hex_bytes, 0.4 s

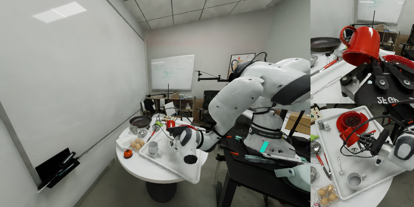R 166 430 695, -1 8 100, 100 -9 1, 10. Camera 585, -1 26 97, 100 3 0

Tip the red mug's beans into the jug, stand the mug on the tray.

8027FD8028068067F4FFF
